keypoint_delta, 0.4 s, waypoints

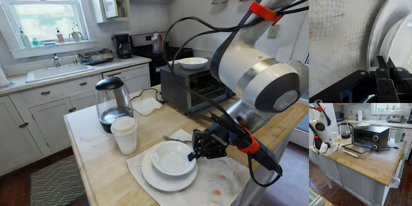R 93 373 335, -66 75 1, -75 -66 1, 5. Camera 407, -3 46 89, 100 7 0

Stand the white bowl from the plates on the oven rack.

R501465498497496500504502500
